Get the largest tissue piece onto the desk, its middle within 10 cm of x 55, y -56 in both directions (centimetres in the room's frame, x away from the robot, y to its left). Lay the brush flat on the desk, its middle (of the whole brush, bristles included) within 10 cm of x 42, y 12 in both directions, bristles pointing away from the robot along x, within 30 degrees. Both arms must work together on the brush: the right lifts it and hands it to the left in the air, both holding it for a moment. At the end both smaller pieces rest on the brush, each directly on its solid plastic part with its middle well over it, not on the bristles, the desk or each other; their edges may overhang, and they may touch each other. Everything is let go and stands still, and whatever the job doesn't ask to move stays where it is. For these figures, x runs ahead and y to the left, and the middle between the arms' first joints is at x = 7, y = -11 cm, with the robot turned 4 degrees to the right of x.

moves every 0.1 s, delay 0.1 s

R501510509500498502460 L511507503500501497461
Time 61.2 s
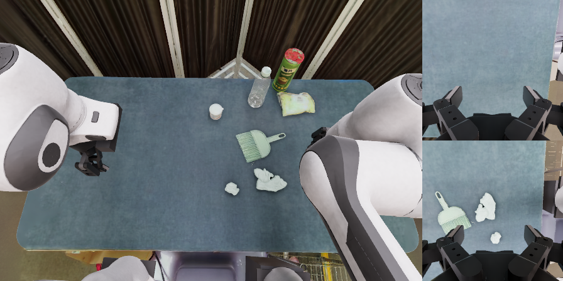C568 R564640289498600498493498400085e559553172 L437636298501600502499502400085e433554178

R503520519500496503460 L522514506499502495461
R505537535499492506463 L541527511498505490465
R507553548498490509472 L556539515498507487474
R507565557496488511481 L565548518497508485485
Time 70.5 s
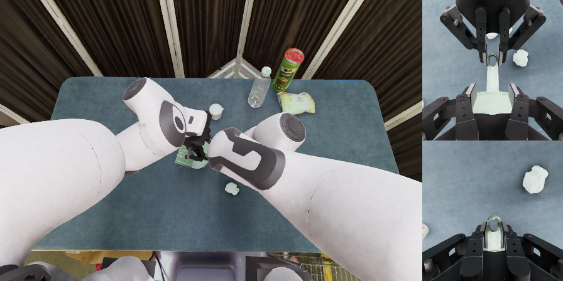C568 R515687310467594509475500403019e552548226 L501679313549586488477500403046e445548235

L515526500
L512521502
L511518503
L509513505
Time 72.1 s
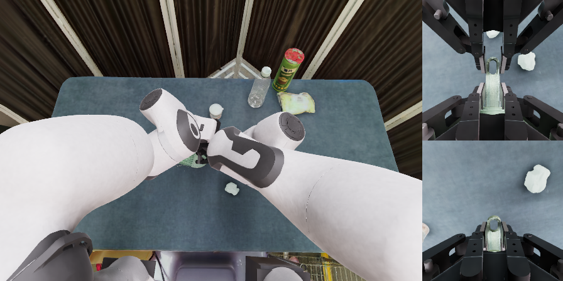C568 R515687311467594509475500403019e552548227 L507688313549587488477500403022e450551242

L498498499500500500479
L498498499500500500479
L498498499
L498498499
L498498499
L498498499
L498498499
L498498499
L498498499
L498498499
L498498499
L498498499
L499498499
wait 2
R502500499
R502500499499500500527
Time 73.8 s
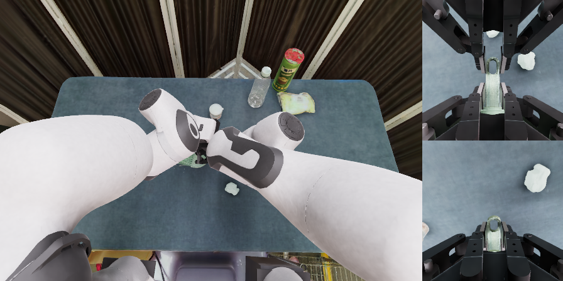C568 R515687311467594509476500403019e552548227 L506688313549587488477500403021e450551242

R502500499499500500527
R502500499499500500527
R502499500500500500518
R507485499500500500509 L500504498
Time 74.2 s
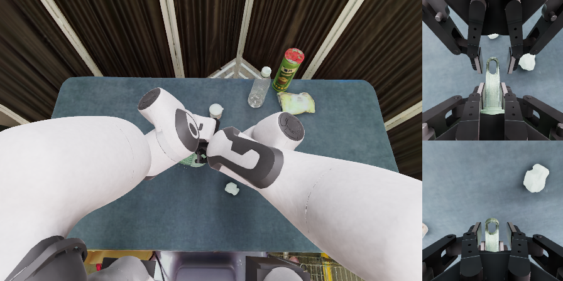C568 R515687310467594508476500403041e552548226 L506686313549587489477501403021e449551241

R512471498 L500505498
R522466494500499498500 L486506493499507500490
R529464490500498497500 L472507489499513500490
R545482482500494493536 L448508482500524500490
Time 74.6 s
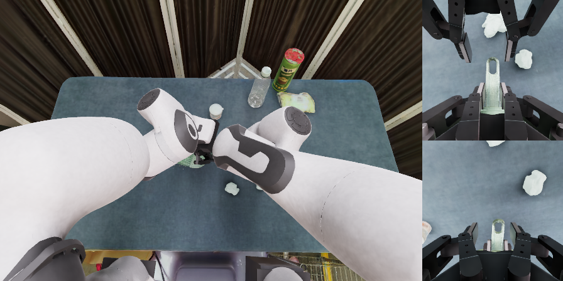C568 R519683311468594507479499402046e554547223 L505687311548587487473500404021e449551241

R557501476500490489536 L430508476500531499490
R569519472500487485532 L419506472500536499490
R575529470500484483524 L416504469500539498490
R577532471500482483515 L417504468501540498490
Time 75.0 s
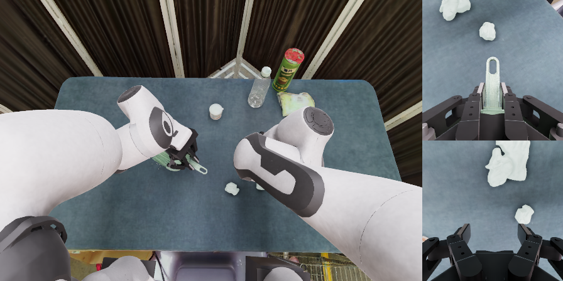C568 R539685303480598501491500400076e558546216 L480691303538587469440498420021e443550242

R578532475501481483506 L419504468501541498490
R566528481502483485500 L423504469501540498490
R555525486502486488500 L426504471501539497490
R532517494503491493500 L442506478501532497490
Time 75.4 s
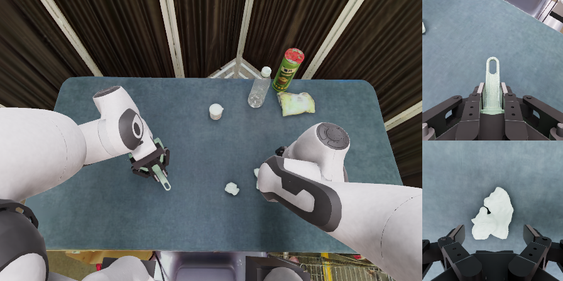C568 R560692295495600498507498400082e560546217 L456693294524586456415497447021e439550241

R515510501503494496500 L457507484501526497490
R504505506503497498500 L475516491502517498490
R500502508503498499500 L486524496502510498490
R499501508503499499500 L494533501502505499490
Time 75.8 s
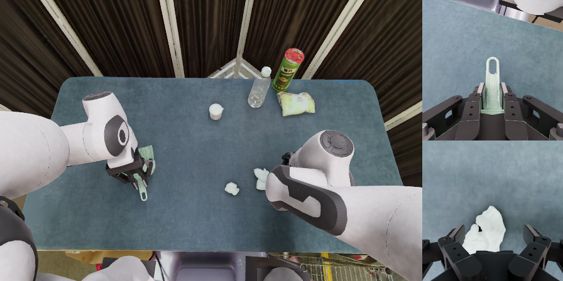C568 R566695293499600497512497401082e561546219 L442695287515586451405499470021e437550241

R499501508503499499500 L496539504502503499490
R499502506 L498538506
R499502504 L501534507
R498502502 L503524509
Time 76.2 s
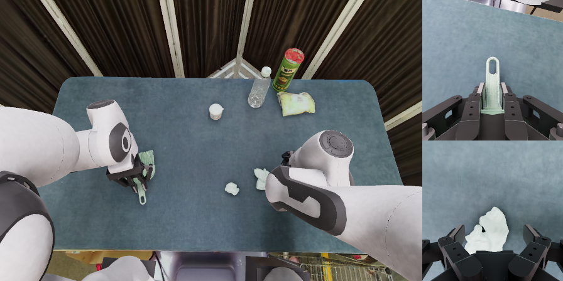C568 R566695294500600500514500401082e561546220 L440704285513586450404499473021e438552247

R498501501 L504516511
L505510512502499499525
L505507513503499499525
L505507513503499499525
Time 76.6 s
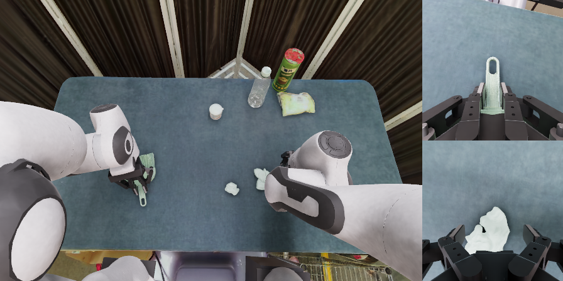C568 R566696294500600500514500401082e561546220 L440706285512586450404498473026e439553250

L504507510502500499516
L500496512501500499506
L497484514
L496478513501498501500
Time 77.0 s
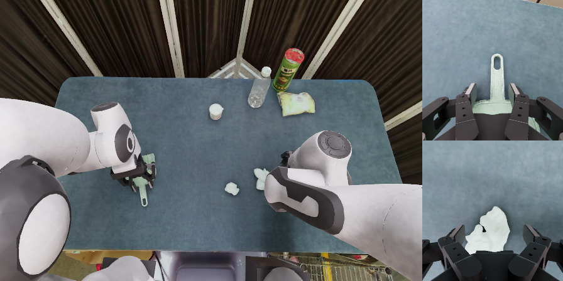C568 R566696294500600500513500401082e561546220 L441707288513587452404500473046e439554251

L496475510503496502500
L496473505508491505500
L496471502513486509500
L495468500519481512500
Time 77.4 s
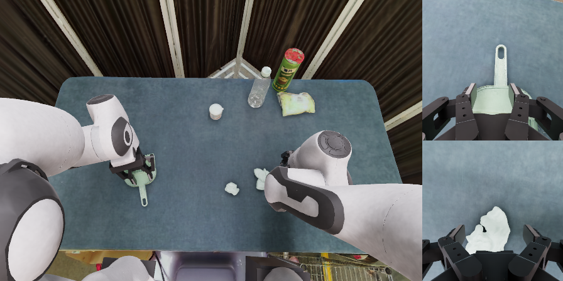C568 R566696295500600500513500401082e561546220 L441702295514590459406500467046e438552246

L495466496523478514500
L497465493525477514500
L499465492525477513500
L502469490522480510500
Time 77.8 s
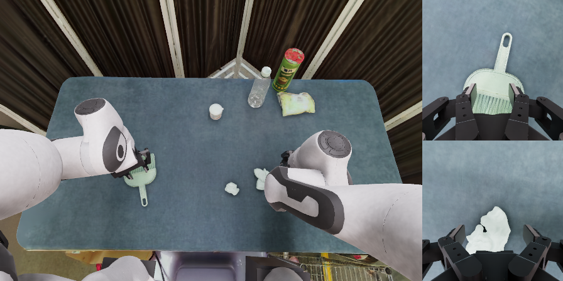C568 R566696295500600500513500401082e561546220 L438695299506598483415496447046e435547231

L502474490519483508500
L500482489513489506500
L499489489508493504500
L499493490504496502500
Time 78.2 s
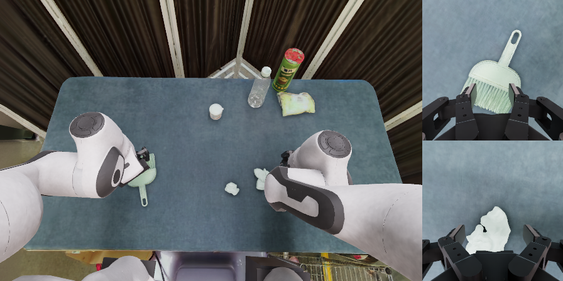C568 R566696295500600500513500401082e561546220 L439690299501600497422499437046e433545219

L499496491502497501500
L499497492
L499497493
L499497494
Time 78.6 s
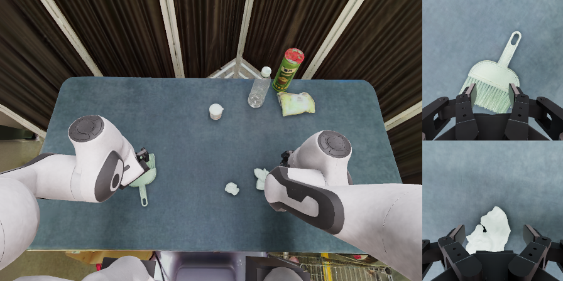C568 R566696295500600500513500401082e561546220 L439689297501600498424499435046e433545216

L499497495
L499498497
hold
hold
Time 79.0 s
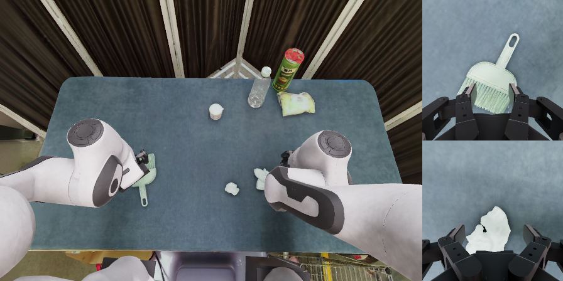C568 R566696295500600500513500401082e561546220 L439689296500600500425500434046e432545214

hold
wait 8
R500509500
R501518500500499500500
R501528500
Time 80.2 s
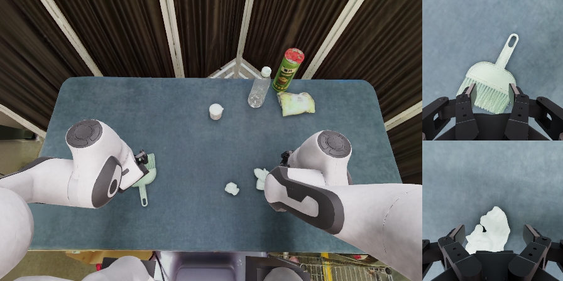C568 R566696294500600499513499401082e561546221 L439689296500600500425500434046e432545213

R501536502 L501500502
R501536503501498500500 L501499502
R501533503 L501499502
R501527505
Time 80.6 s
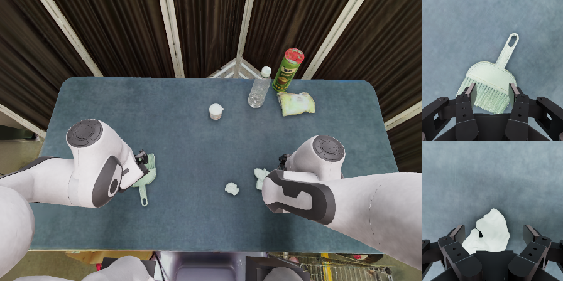C568 R565704293500600498513498401082e561548229 L439689296500600500425500434046e432545214

R502522506
R502516507
R502511506
R502508506
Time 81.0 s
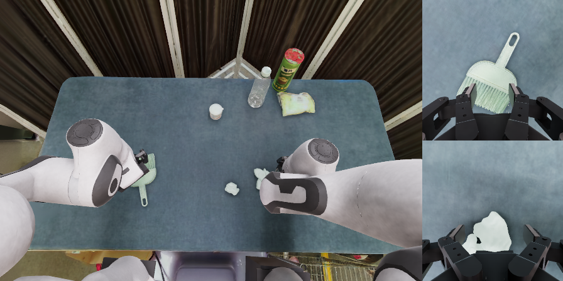C568 R565707293500600498514498401082e562550235 L439689297500600500425500434046e432545214

R502506506
R502506505503498500500
R502506505
R502506503
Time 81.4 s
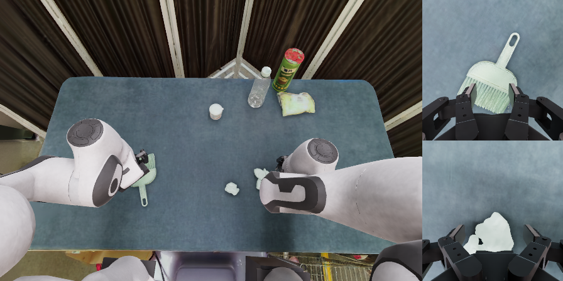C568 R565708294500600499514499401082e562550236 L439689297500600500425500434046e432545214

R502505501
R502503500500500501460
R501501500500501501460
R501499501500501500460
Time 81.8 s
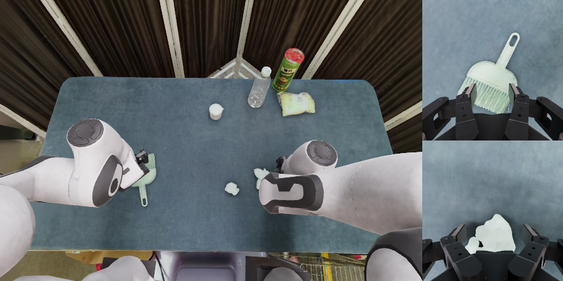C568 R566710294500600500516500401074e562551238 L439689297500600500425500434046e432545214

R500498501500501500460
R500498501500501500460 L515501500500500500530
R500499500500501500460 L531501500500500500530
R500483499500501500460 L556503502500498500527
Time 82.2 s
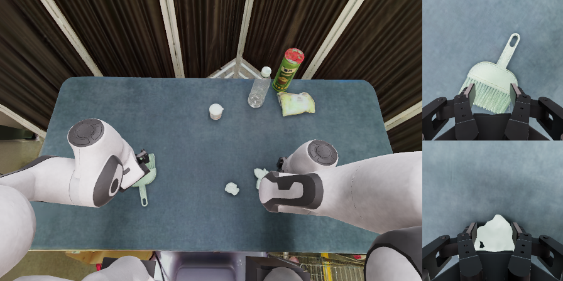C568 R566710295500600500515500401048e562551237 L441689296500600500424500436059e433545215

R500468499500500500460 L576505503500496500517
R505452501500501500460 L590506505500496500508
R510440503 L595508506500495500500
R528448512500508500490 L595510507500495500500
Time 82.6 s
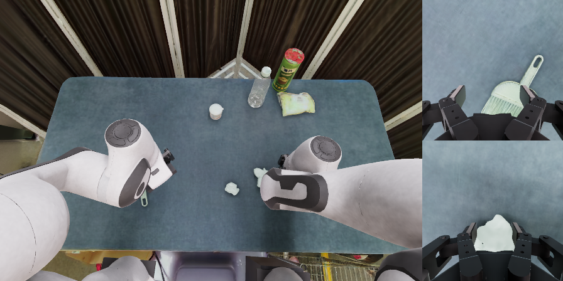C568 R566704297500600500515500401048e562549233 L461689297499600500424499435076e436545218

R545460519499513500490 L595511508500494499500
R563478527499518499490 L595512508500494499500
R574492534497521499490 L595512508499493498500
R578501539496522500490 L595512509499494499500
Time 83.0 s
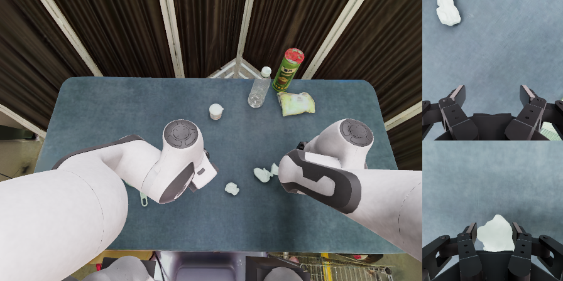C568 R579692304499600503502503400048e564547224 L489690298499600501425500434076e445547227

R578507543496523500490 L595512509499494499500
R567514540496521500490 L594512509499494500500
R555520535496519501490 L595512508499494501500
R533531524496513501490 L594512508499495501500
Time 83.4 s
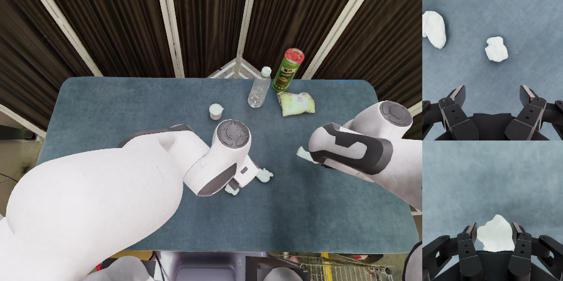C568 R602692316501600504481504402048e569551235 L517692299501600501427501431076e455551238

R518538515496508501490 L594512508499495501500
R507530508496504501490 L582511508499495500500
R502519506498503501490 L571510508499495500500
R501507506 L546508507499496500500
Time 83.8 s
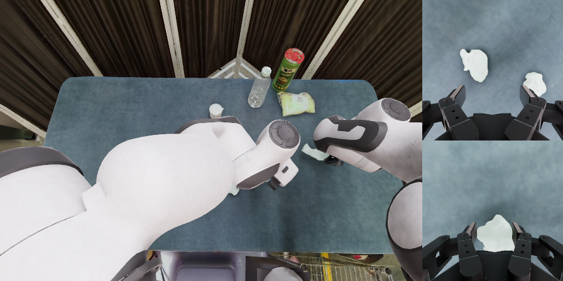C568 R609701319500600500473500404048e573556246 L542694300500600501429501430076e466558247

R500500505 L525505506499496501500
R500497504 L511502505499497501500
R499497503 L504499503500497500500
R499498502 L503498502
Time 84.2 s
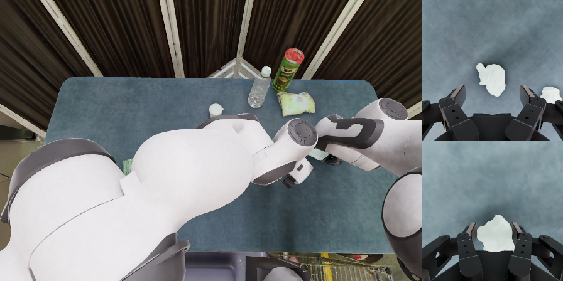C568 R609702321500600500472500404048e573557248 L551696301500600500430500429076e471563251

R499498501 L502498501
L501498501
hold
hold
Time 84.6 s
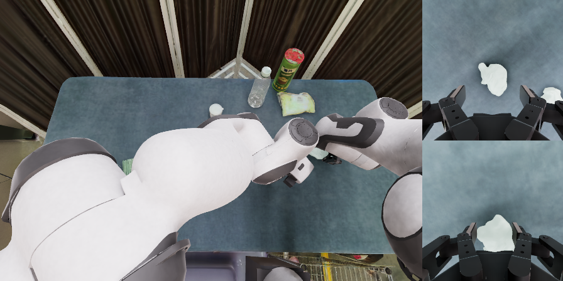C568 R609702321500600500472500404048e573557248 L551696302500600500431500428076e471563251

hold
hold
hold
hold
